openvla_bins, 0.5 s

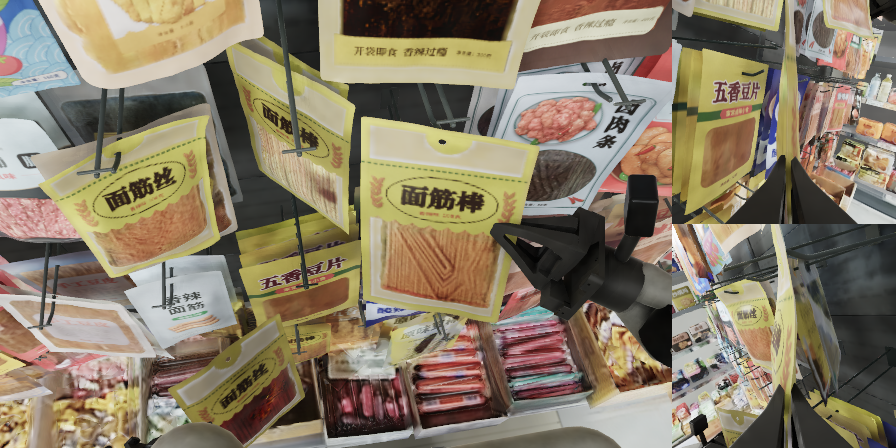R 166 5 583, -91 -42 7, 33 -60 72, 3. L -170 263 763, 71 -70 10, 63 56 -54, 3. Camera 1689, 0 -48 -87

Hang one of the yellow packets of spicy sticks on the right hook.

127 123 130 128 129 128 0 128 128 128 128 128 128 0
